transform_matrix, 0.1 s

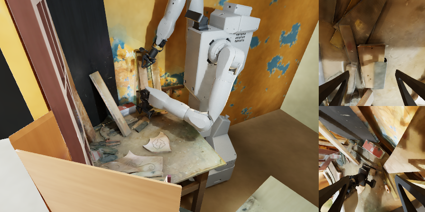R 402 -224 412, 59 -1 -80, -55 -74 -40, 90. L 466 -50 89, 6 -8 -99, -53 84 -10, 89. Camera 763 1096 981, -28 -78 -56, -94 34 0
right matrix: 0.591 -0.546 0.594 0.402 -0.676 -0.737 -0.005 -0.224 0.441 -0.398 -0.804 0.412; gripper: 0.090
left matrix: -0.845 -0.531 0.063 0.466 -0.534 0.841 -0.084 -0.050 -0.008 -0.105 -0.994 0.089; gripper: 0.089

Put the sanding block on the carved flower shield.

left matrix: -0.846 -0.530 0.062 0.464 -0.533 0.842 -0.086 -0.053 -0.007 -0.106 -0.994 0.081; gripper: 0.090
